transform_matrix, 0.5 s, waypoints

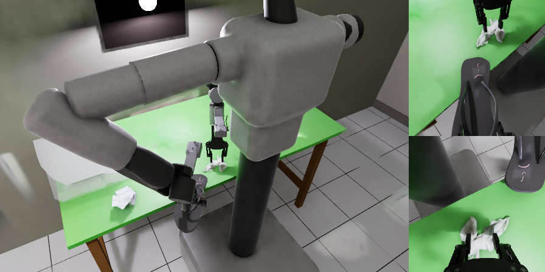R 170 51 35, -41 20 -89, 45 89 -1, 37. L 6 243 69, 34 -26 -90, -62 -78 -1, 58. Camera -504 473 837, 67 -36 -65, -47 -88 1
right matrix: -0.789 0.454 -0.414 0.170 0.405 0.891 0.204 0.051 0.462 -0.007 -0.887 0.035; gripper: 0.037
left matrix: 0.704 -0.623 0.341 0.006 -0.564 -0.782 -0.264 0.243 0.432 -0.006 -0.902 0.069; gripper: 0.058

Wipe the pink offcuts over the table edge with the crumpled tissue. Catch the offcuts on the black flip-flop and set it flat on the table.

right matrix: -0.787 0.451 -0.421 0.196 0.399 0.892 0.210 0.030 0.471 -0.003 -0.882 0.080; gripper: 0.070
left matrix: 0.707 -0.620 0.340 0.063 -0.558 -0.784 -0.272 0.251 0.435 0.002 -0.900 0.071; gripper: 0.017
